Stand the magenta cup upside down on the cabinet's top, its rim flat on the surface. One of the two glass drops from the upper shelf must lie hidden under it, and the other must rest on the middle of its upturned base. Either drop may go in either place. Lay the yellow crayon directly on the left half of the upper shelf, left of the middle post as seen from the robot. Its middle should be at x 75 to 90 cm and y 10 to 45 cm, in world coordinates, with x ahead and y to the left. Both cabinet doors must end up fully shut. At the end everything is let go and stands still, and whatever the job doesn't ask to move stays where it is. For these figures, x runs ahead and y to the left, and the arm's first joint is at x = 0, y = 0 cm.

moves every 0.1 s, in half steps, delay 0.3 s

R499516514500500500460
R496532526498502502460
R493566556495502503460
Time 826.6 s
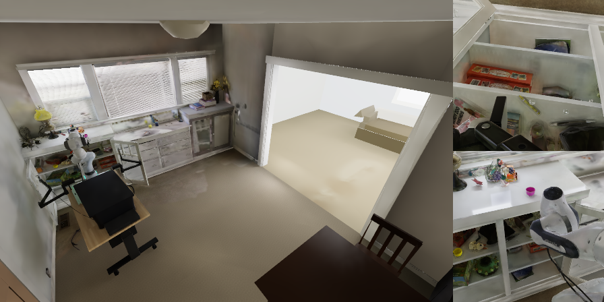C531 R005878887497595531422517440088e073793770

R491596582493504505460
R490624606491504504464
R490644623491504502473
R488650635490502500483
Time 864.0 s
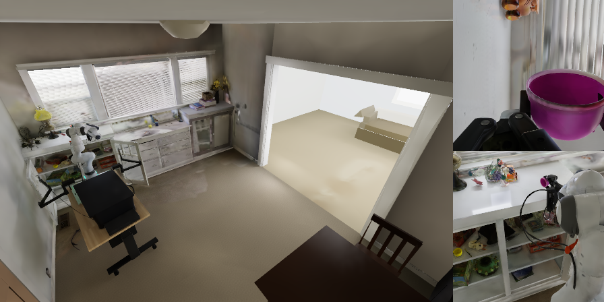C531 R000851975431505572482402489054e042787830

R551512520595498409490
R547514519589498416490
R537522517579498426490
R530530513568498436490
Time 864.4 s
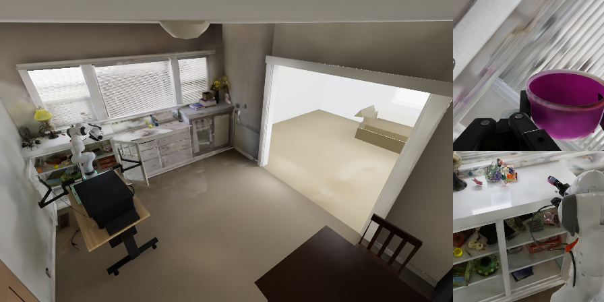C531 R000851978433502575441438449054e043787831

R517546508555498449490
R507558504544498459490
R500558500529498474490
R498552498518496486490
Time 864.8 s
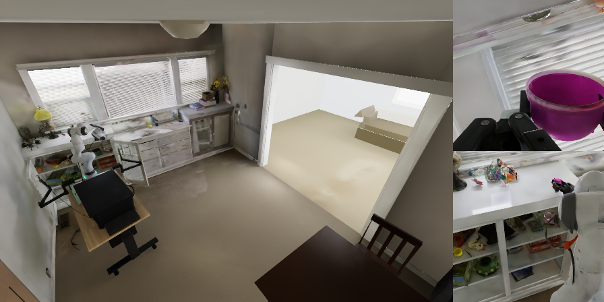C531 R001855981434500575426483435054e042789835

R501534496512496494490
R503520497509496498490
R505510495506498499490
R503506495506498501490
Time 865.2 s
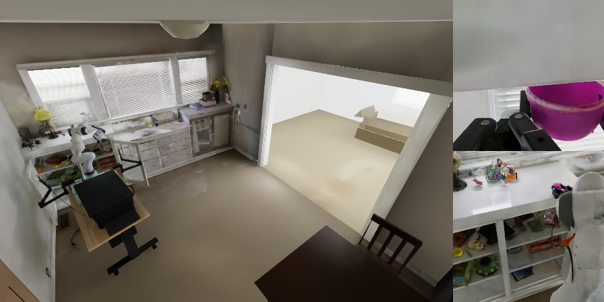C531 R000864981434500575425498434054e041791839

R501502494506498501490
R502502492506496501490
R502502492506496501490
R502500492504496501490
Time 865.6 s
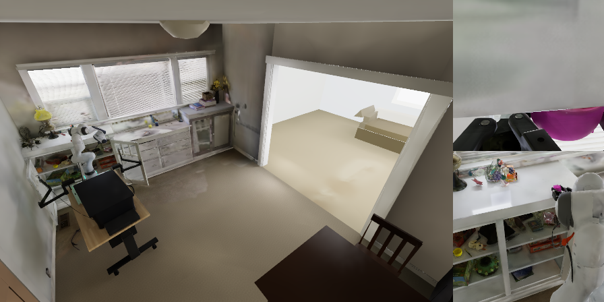C531 R001865982434500575425499434054e040792840

R504498493
R502498492
R502496492
R502498492
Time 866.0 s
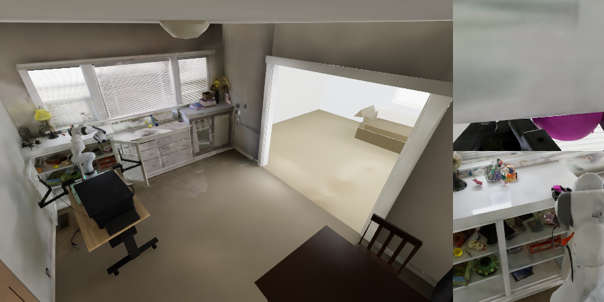C531 R000866982434500575425499434054e040792841

R501500494
R499502496
R497502495
R495502497
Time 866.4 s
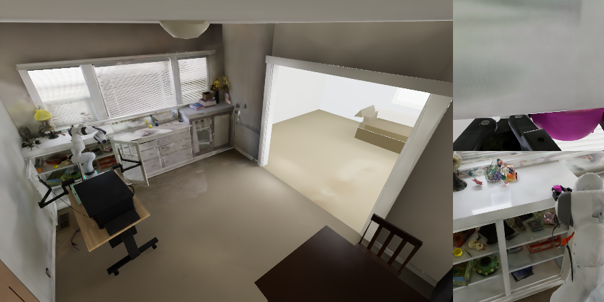C531 R001865981433498575425499433054e040792841

R495502497
R497500497
hold
hold
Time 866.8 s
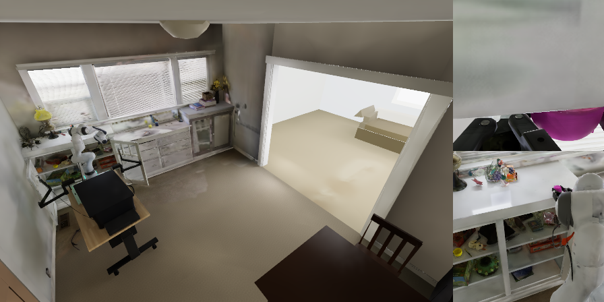C531 R001866981433498574426500433054e040792841

hold
hold
R500498500500500500527
R500498500500500500527
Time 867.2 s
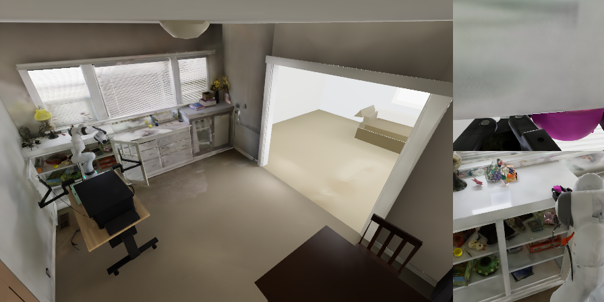C531 R001866981433498574426500433054e040792841

R500498500500500500527
R500498500500500500520
R500498500500500500511
hold
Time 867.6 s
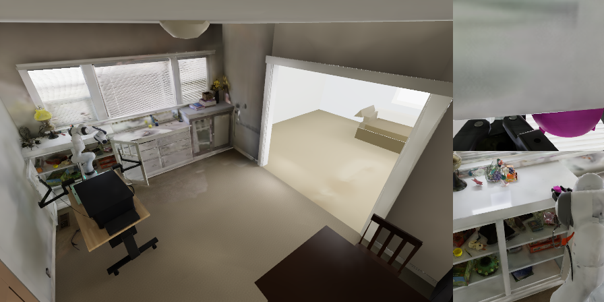C531 R001866981433498574426500433069e040792841

hold
hold
hold
hold
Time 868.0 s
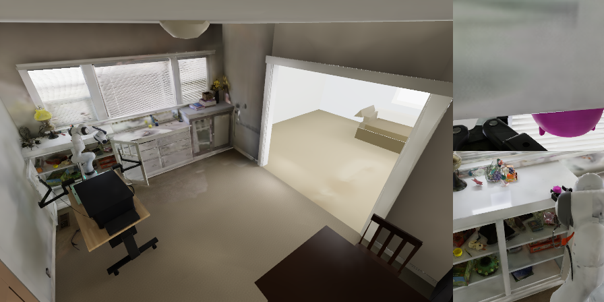C531 R001866981433498574426500433081e040792840

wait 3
R514496485
R528496469
R545496445496502499500
R561496422493502496500
R553500414479504485500
R542506413465506475500
R524510415447510461500
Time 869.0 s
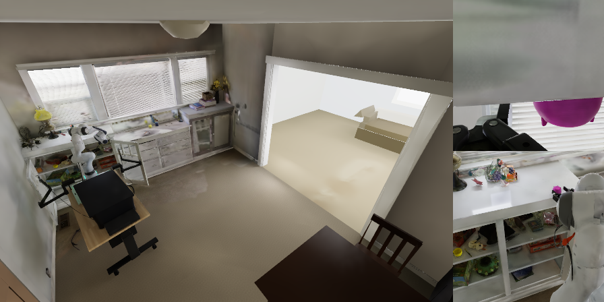C531 R005866977432500574426501432081e043790836

R507512415437510453500
R495512423437510453460
R493512433442512456460
R498518446451512462460
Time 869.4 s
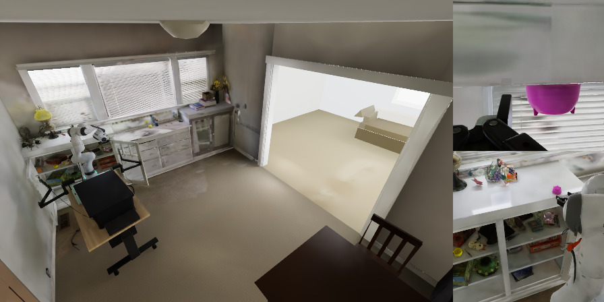C531 R011870966437529572425499434081e048785825

R502526455457512465467
R505528458460512470477
R507528461463512473486
R505532458462514471500
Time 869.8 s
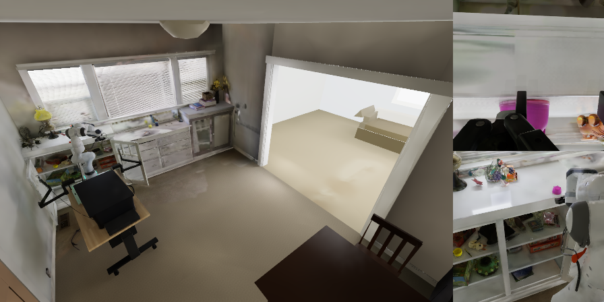C531 R010871957449561561423499436049e050783817

R506536454460514468500
R494566445452516467500
R487592442449518464500
R472628451457520472500
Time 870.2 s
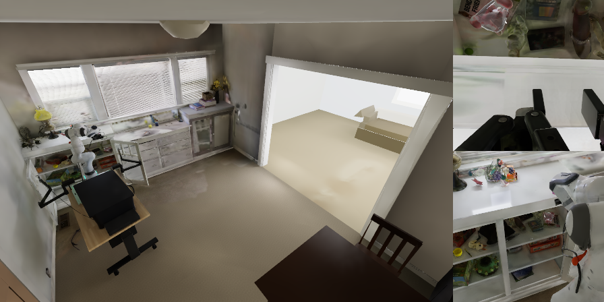C531 R009875952463579548421500439035e049783815

R460656468466522478500
R450678485478522487500
R448690492485520493500
R445692498493520496500
